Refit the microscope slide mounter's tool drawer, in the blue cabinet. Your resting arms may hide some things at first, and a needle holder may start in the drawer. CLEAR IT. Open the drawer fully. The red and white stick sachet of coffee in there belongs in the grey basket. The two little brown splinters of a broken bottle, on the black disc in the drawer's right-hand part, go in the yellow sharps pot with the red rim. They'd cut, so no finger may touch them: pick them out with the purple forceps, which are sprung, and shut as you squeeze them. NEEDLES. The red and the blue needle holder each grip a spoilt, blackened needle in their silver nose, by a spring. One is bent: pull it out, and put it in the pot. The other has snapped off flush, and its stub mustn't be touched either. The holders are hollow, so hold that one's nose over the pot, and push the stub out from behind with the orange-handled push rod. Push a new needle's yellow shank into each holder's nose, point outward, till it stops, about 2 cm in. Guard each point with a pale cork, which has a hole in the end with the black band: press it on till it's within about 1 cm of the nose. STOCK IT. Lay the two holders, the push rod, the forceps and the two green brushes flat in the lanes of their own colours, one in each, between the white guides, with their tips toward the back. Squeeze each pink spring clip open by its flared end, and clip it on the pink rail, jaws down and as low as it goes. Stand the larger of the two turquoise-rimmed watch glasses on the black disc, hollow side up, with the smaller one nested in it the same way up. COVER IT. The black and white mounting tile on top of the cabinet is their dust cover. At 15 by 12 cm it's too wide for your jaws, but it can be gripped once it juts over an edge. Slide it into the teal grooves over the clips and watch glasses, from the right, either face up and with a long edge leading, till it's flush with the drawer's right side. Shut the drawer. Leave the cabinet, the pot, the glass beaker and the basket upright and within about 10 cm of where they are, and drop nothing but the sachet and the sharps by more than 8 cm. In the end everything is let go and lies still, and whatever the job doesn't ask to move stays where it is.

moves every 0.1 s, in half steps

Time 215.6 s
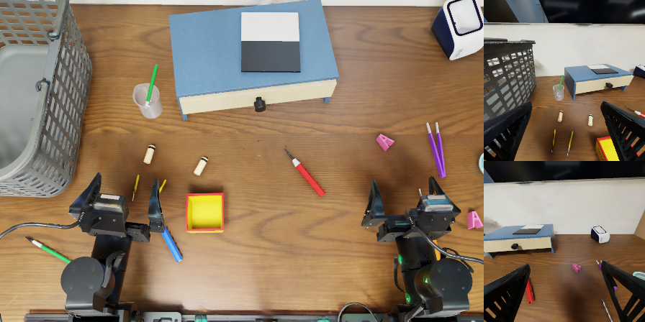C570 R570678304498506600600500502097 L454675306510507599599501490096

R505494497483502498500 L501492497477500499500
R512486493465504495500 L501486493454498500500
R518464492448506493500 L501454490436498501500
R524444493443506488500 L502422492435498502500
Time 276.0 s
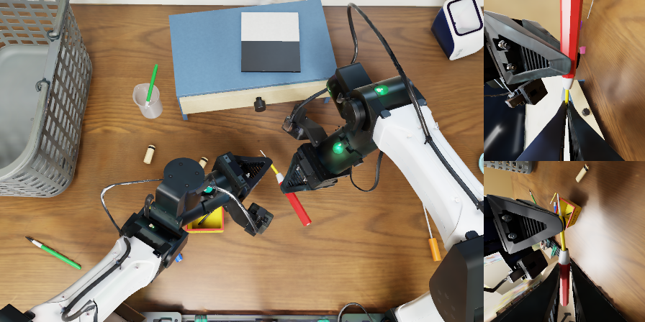C570 R521677302437572472564569534014 L512679314580528553477596484004

R497498499 L515500466496514493497
R497498499 L514502467496514493497
L515502469495514496497
L511502475495512496497
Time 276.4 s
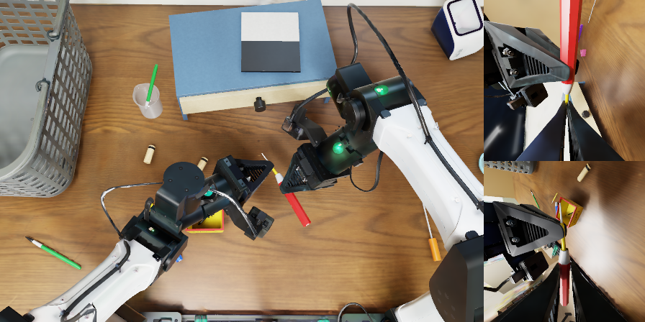C570 R520677302436571472563570533014 L513678312581526552479596484004

L510502481496510497497
L508502482497510499497
L509502483499510498497
L510502485499510498497
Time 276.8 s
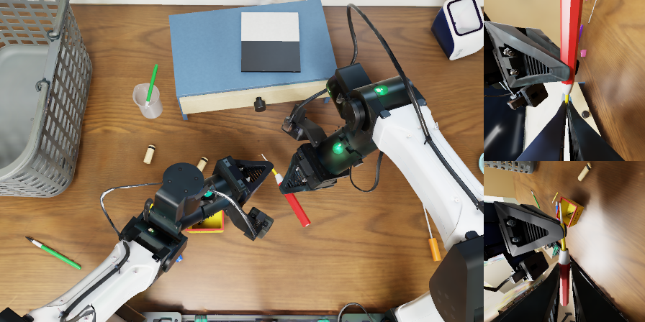C570 R520676301436571471563570533014 L513678312581526552480596484004

L510502485497510499497
L510502485497510499497
L510502485497510499497
L510502485497510499497
L510502485497510499497
L510502485497510499497
L508502486497510499497
L508502486498510501497
L508502486498508501497
L504502495500508500497
R502502503 L499502503500508500497
R502502503 L499504503498508501515
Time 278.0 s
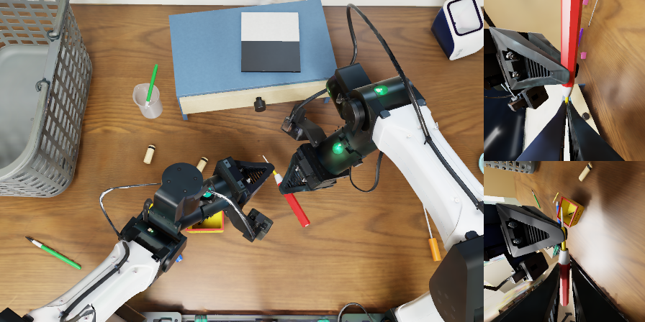C570 R520676301435571471562571533014 L514678310583525549480597484005

R502502503 L498504505498506501515
R504504503 L495504512501500502510
R507502496 L486508528503488505500
R507502496 L481510536504484507500
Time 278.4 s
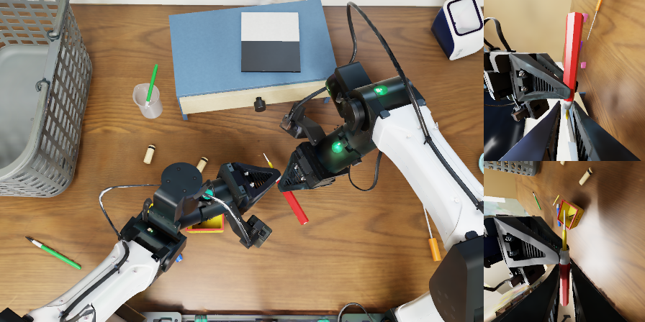C570 R520676302435571473562571535014 L515678307588524541481597484017

R505502497 L481510536504484507500
R503502498 L483508535504484507500
L484506532503484505500
L486502528503486505500
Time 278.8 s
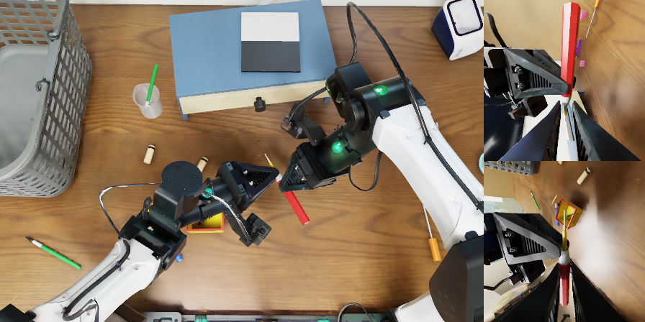C570 R520677302436572473563569535014 L515679308587525543480597483017

L489498522504488503500
L494498515504492503500
L497502506
hold
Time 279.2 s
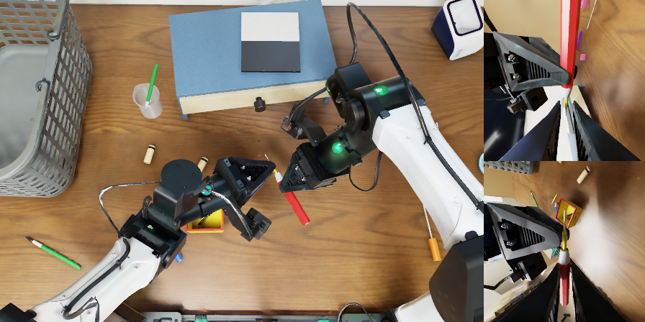C570 R520677302436572473563569535014 L513679311584526548479597484017

hold
hold
hold
L472496491486496499522
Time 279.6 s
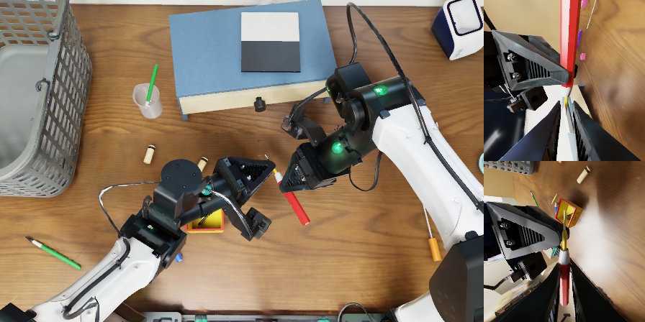C570 R520677302436572473563569535014 L513679311583527548478596483023

L441494485474490499522
L438500505450474493510
L459508525434464489500
L473532542417452487500
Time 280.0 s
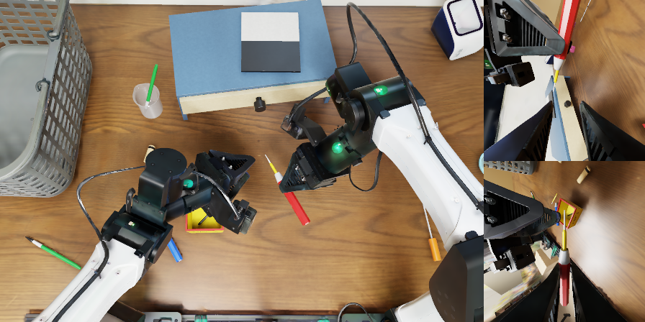C570 R520677302436572473563569535014 L504682313575543550481587454039

L473544550411442488500
L466552549410432491500
L462552547414424493500
L456552541418418498500
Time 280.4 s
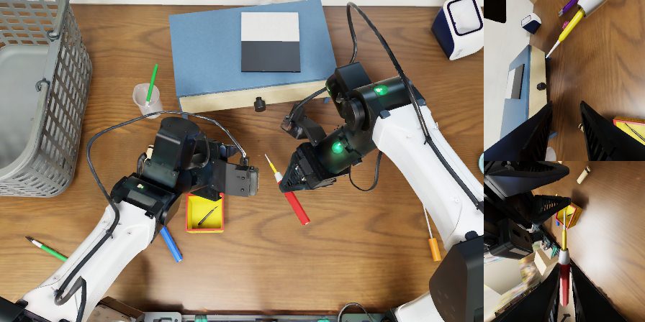C570 R520677302436572473563569535014 L499691320559567545502555416039

L453554535419414499500
L448552529424410504500
L445550524429406508500
L441544517434404514500
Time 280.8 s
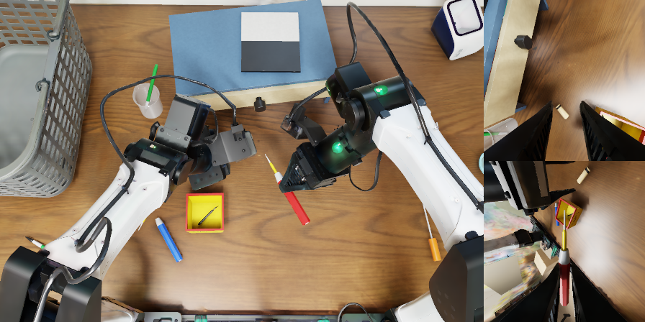C570 R520677302436572473563569535014 L491699323536588532538517409039

L439542514439402518500
L437536510446404523500
L438532505453406526500
L448522502467424523500
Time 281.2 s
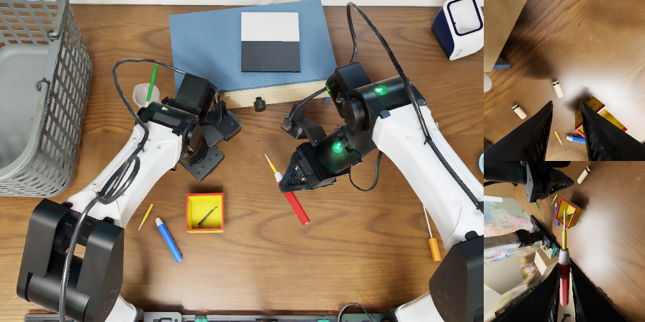C570 R520677302436572473563570535014 L483705324512598513573500432039

L460516502477438520500
L473510501488460511500
L485508502495474507500
L491506496497486504500
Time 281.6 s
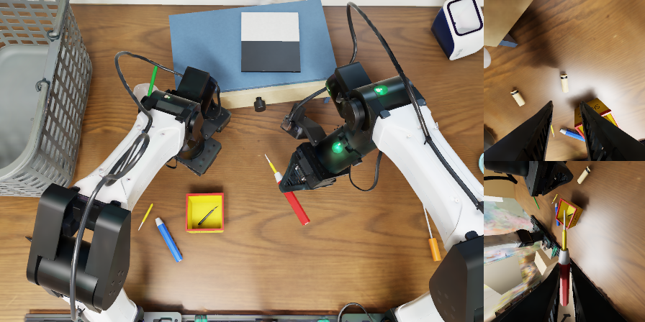C570 R520677302436572473563570535014 L479706325505600508585501447039

L494504494497490504500
L494504494497494502500
L496506493497496502500
L497504495
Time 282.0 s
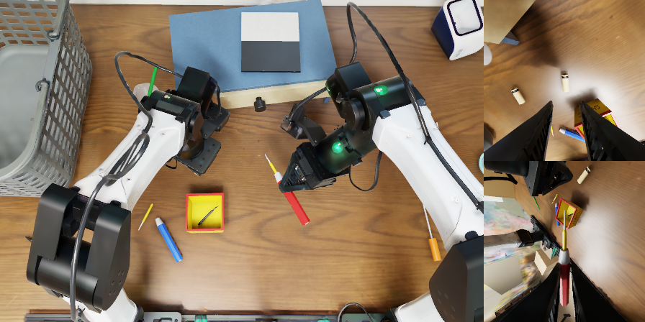C570 R520677302436572473563570535014 L479706325504600508586501449039

L497504495
L498504497
L498504497
L498504497
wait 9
L497532504498510501500
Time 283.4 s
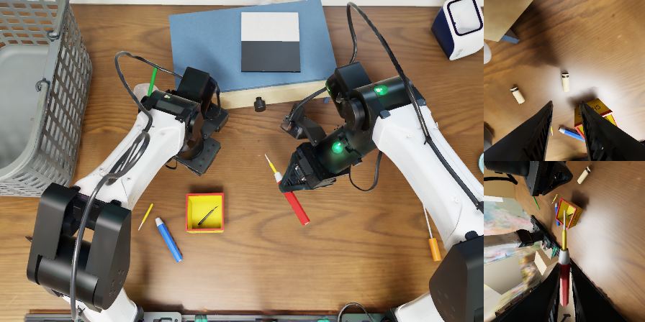C570 R520677302436572473563570535014 L479707325503600508586501450039

L496560509498520501500
L494580510498528501500
L492580507497530502500
L497556504497526499500
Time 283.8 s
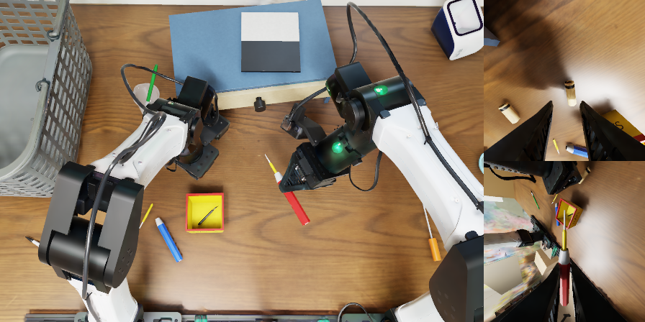C570 R520677302436572473563570535014 L477719326502600506581501442039

L500540504499518498500
L504528503501512497500
L506528503501508497500
L504520500501506497500
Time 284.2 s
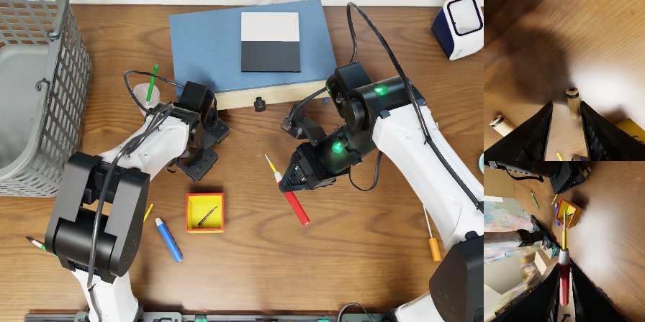C570 R520677302436572473563570535014 L477723327502600506578502438039

L504512500
L503508498
L503508498
L505508497
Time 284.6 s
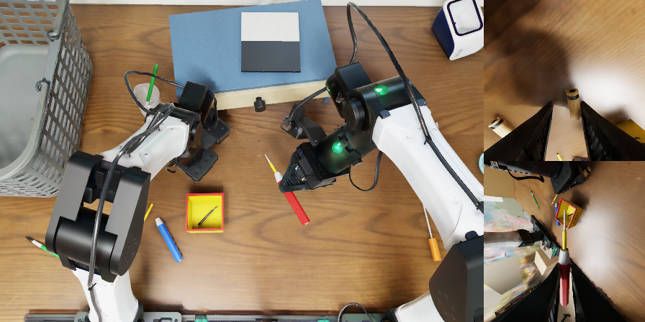C570 R520677302436572473563570535014 L477723327503600506578502437039

L505508497
L503508498
L503508498
L503508498499502498461
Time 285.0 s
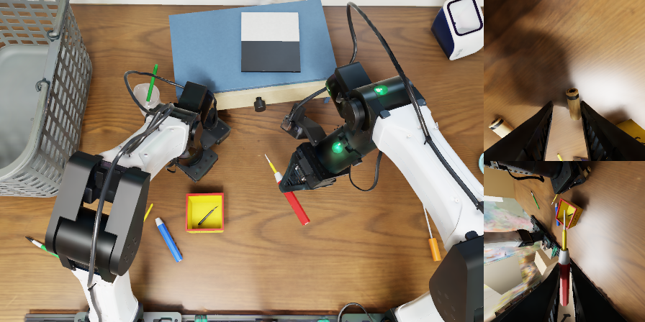C570 R520677302436572473563570535014 L477723327504600506577501437026

L503508498499502498461
L501506497500502500486
L501506497500502500488
L501506497500502500488
L501506497500502500488
L501506497
L501506497
L501506497
L501506497
L501506497
L501506497
L501506497
L501506497
L501506497
L501506497
L501506497
L501506497
L501506497
L505470497503506498490
L509434500506512494490
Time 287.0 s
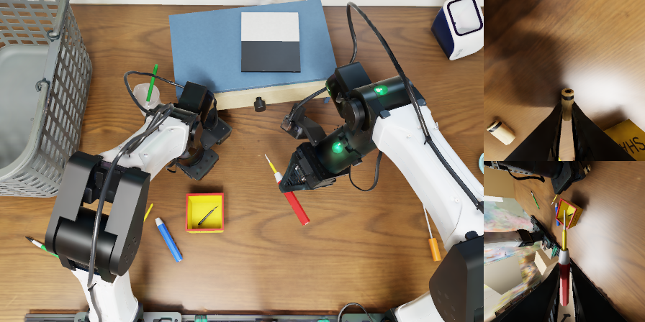C570 R520677302436572473563570535014 L477723326504600505577500436013

L528398505523534480490
L549364525544556464490
L562354525561572457490
L564368512563582458490
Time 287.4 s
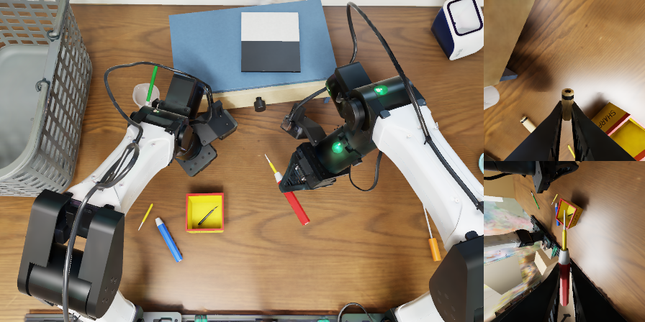C570 R520677302436572473563570535014 L482707329521595523559506420013

L563390497564586467490
L562398495569588473490
L562406493574586477490
L562410493576584480490
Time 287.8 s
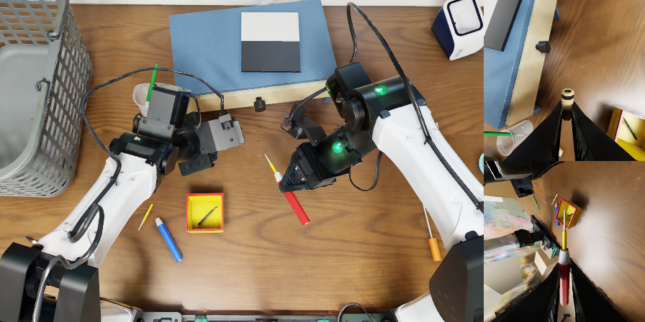C570 R520677302436572473563570535014 L490694330546578542526533409013

L560422489579582486490
L559428487581582489490
L557436484585578492490
L556438482587576492490
